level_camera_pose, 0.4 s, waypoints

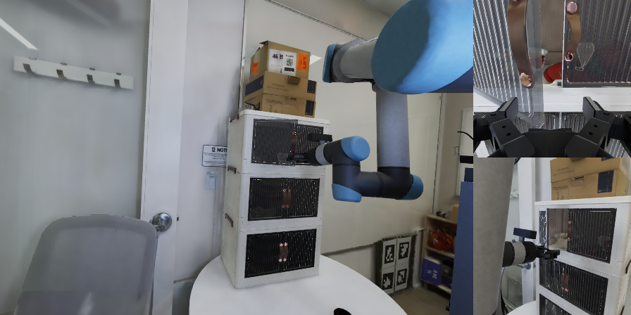R 264 19 823, -31 18 93, 95 0 31, 80. Camera 628, 0 3 100, 100 -6 0
R566505456469518593595500531080

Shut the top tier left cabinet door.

R567504465470518594595500531080
